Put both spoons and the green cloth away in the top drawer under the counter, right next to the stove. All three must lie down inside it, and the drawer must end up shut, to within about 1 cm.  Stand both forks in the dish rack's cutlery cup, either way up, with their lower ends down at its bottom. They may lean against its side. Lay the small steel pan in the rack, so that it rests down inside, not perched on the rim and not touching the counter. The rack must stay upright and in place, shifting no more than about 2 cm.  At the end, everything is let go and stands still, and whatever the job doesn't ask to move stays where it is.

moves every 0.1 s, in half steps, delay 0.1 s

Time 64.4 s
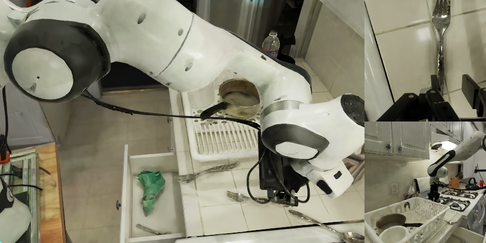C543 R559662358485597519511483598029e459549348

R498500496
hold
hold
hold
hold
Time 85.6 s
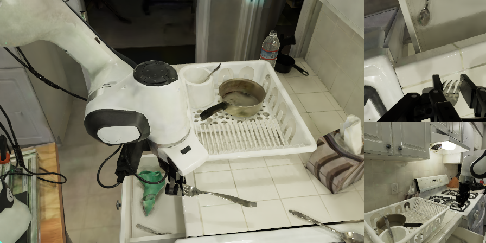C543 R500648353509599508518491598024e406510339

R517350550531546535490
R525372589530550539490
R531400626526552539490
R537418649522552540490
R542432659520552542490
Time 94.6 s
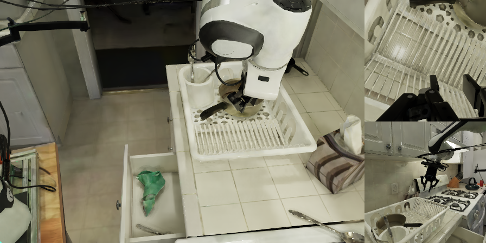C543 R543623394501594533583481553031e430522362

R572552328444472478500
R576560331440474478500
R578564331440474478500
R585570338444476480500
R591574342449476483500
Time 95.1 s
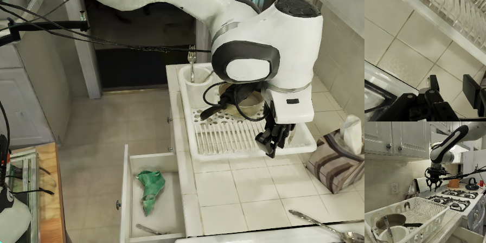C543 R557632363514599501571489570031e436527363

R606584364465478488500
R620592384481478492500
R633600417498480500500
R638606444512482503500
R616600468514486505500
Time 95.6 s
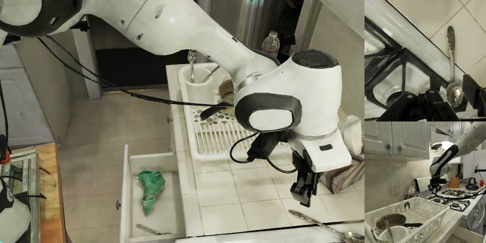C543 R575647342522597489561494579031e450541363

R584594482511490507500
R551564497505494507500
R527534509503494506500
R513510513501496506500
R503496510501496506500
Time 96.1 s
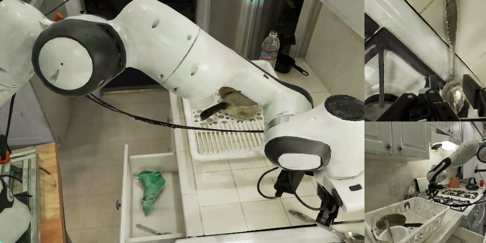C543 R588661338523597495558490581031e462558356

R498494504501498506500
R492498499501498506500
R492500497
R494502495
R496502496
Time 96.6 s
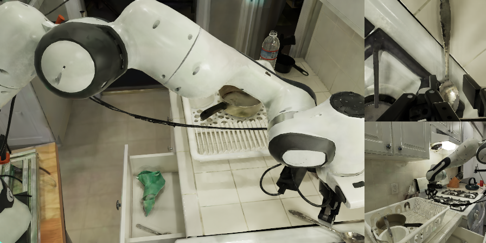C543 R588661339521598496558491581031e463559356

hold
hold
hold
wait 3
R501508508500492504500
R502518516499486508500
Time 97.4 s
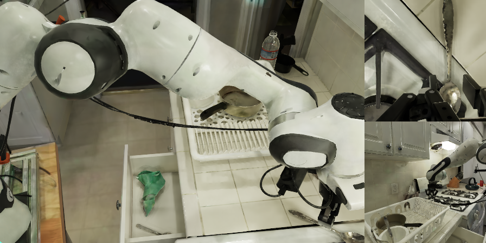C543 R588661339520598496557491582031e463560355

R504524521499482510500
R506526521499482510500
R509534511499486508500
R512538503500492504500
R510538497
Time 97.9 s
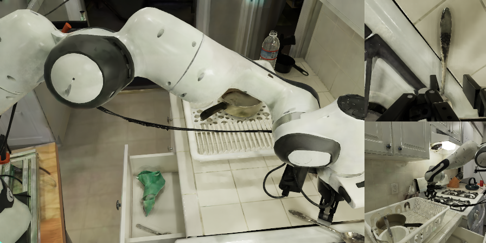C543 R588665342515599498550494587031e465564355

R511534493
R509528495
R511522495
R510516497
R508516497
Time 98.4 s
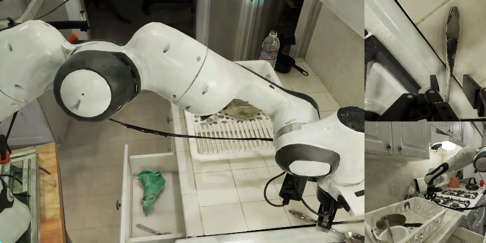C543 R588671342514599498549495587031e466569354

R508514497
R508514497
R508512497
R508508499
R506504499
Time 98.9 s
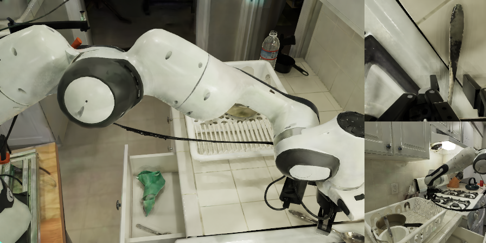C543 R589674341514599498549495587031e467572353

R506502501
R506500501
R504500500
R504500498
R502500496
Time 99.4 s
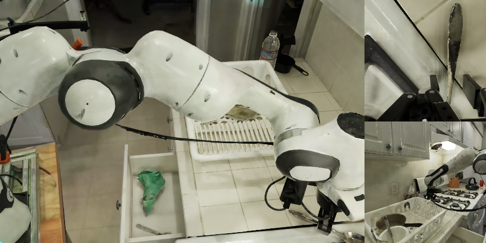C543 R589674342514599499549494587031e467572353

R502500496
hold
hold
hold
hold
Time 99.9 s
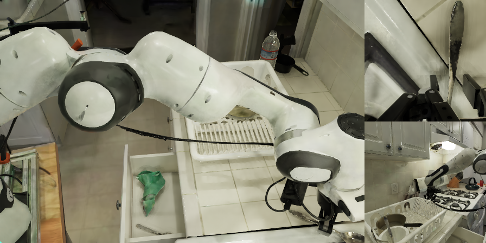C543 R590674341514599498548495588031e467572353

R500500500500502500469
R498500500500502500469
R498500500500502500472
R498500500500502500482
R496500500500502502491
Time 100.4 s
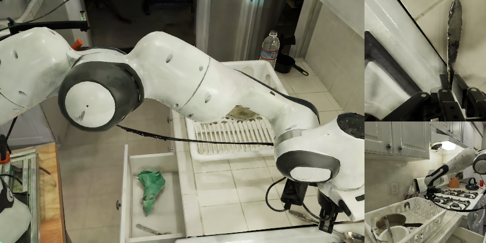C543 R590674341515599498548494588008e467572353

R496500500500502502493
R496500500500502502493
R496500500500502502493
R488468499
R478436498
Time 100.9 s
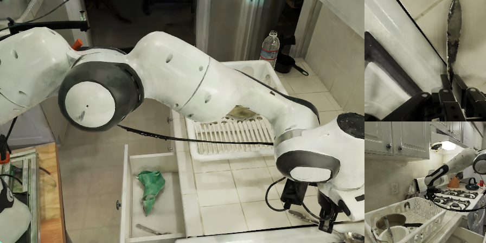C543 R590674341515599498549494587007e467571353

R448410497500490502493
R418392498500480502493
R367406500500458504493
R327430502500440504493
R288456504499426506493
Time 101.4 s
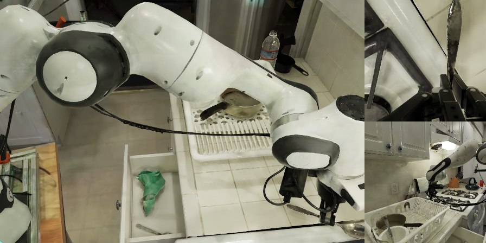C543 R585661340516599498540495592007e462558353

R260478510501418508493
R237496511501412512493
R227506512501410512493
R235504515499410508493
R257490517502410504493
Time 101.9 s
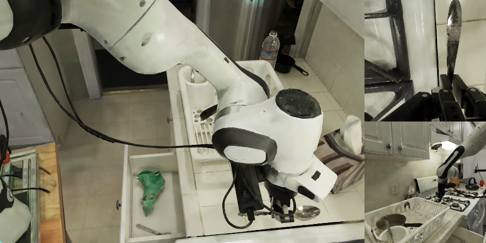C543 R551659341511599503492498600007e445532351

R275478521502410500493
R288472525502410498493
R294474533502412498493
R295480541502414496493
R303486562502426496493
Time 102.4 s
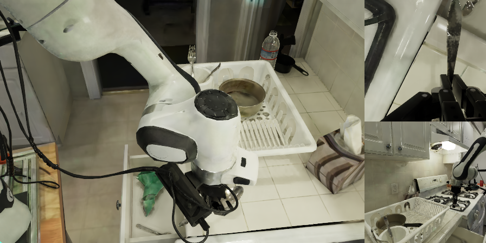C543 R514660347503600507441496581007e426517346

R311492577502434496493
R336508586503448494493
R360524590503458494493
R404554573503470494493
R440580554503480494493
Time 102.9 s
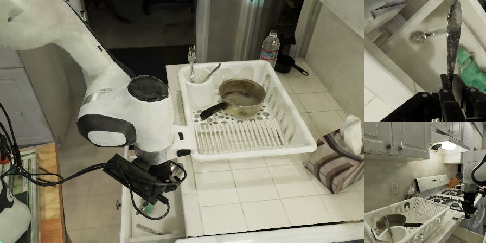C543 R483664362499600508417495555007e412512346

R477600530503488494493
R501616514500494496493
R516626504
R526632503
R530628499
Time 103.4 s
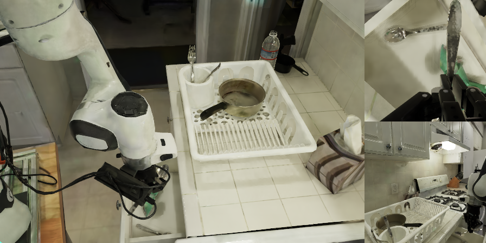C543 R476680370501600509414496550007e425518353

R528622497
R527616495
R523610492
R523606492
R521604492
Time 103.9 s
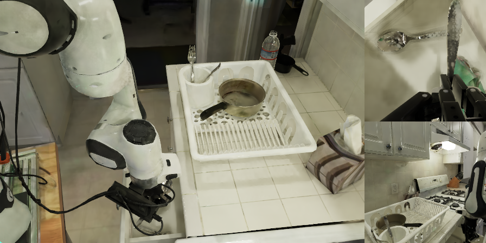C543 R478700370500600509414496550007e447534352

R519592492
R517580492
R515556491
R515534491
R509516489498496498515
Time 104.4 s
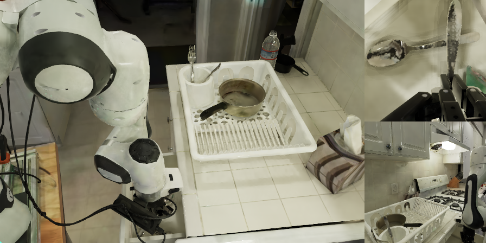C543 R479714371500600510414495551007e458547350

R503504488498496498515
R501500486498496496515
R501500486498496496506
R502500484
R498502482
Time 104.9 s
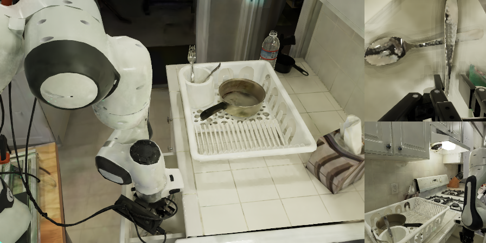C543 R480715372501599510414495551022e459549349

R498502482
R498502484
R497500490
R499500494
hold
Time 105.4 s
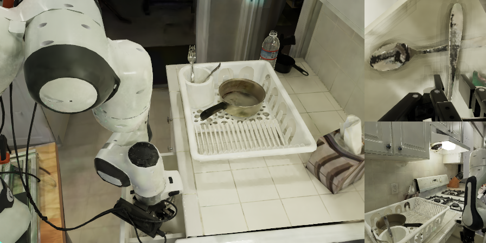C543 R480715369501600509413497550022e459550348

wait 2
R498470502
R498442500
R494396501500504504500
R492354501501506506500
R481322508504514517494
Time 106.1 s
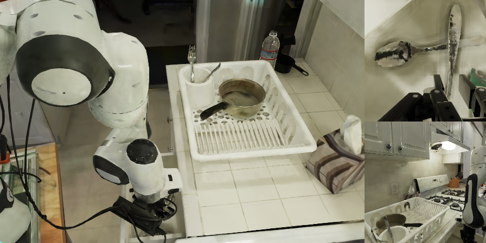C543 R480710369502600509413497549022e455545349

R474302513508524525494
R454312519511536529489
R435328526515542532494
R403372526519548530491
R381408522521554528500
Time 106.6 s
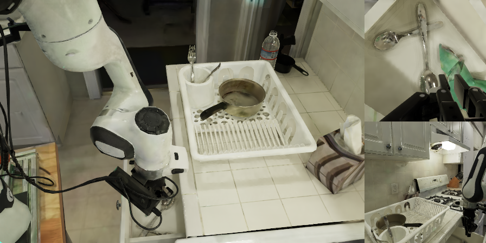C543 R477683371490598515423483561011e430521354

R367446525524558525493
R364468528526558523500
R380490534526554517495
R396504536527548511500
R426524535526542505500
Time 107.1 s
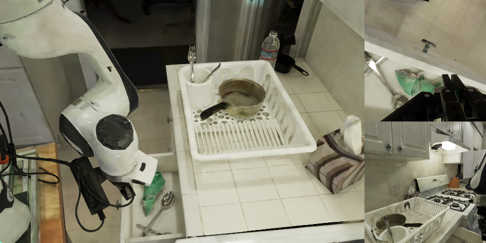C543 R455677374486594532451465580002e418514351

R450542533526536501500
R481570532522530496500
R503596530521528494500
R519602526517524494499
R532600521515520493499
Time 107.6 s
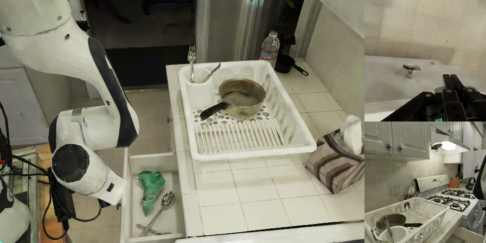C543 R444686377496589545469456584001e425518353

R535574514511514495499
R533548509509508495499
R533524511507506495499
R531508513507506495499
R529500513507504495499
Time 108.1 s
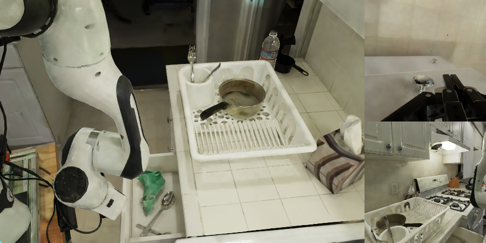C543 R445697378498588548473453584001e440528356

R527496513507504495499
R521498508504504496499
R514498505
R506500503
hold
